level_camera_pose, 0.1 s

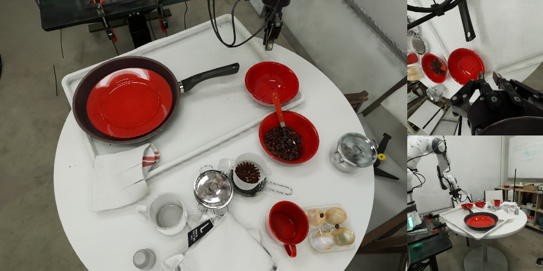R 197 572 606, -1 95 -31, 0 31 95, 31. Camera 688, 1 89 46, 100 -1 0
R549643401499595469500531595031

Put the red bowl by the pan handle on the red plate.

R552646399500596471501529596032
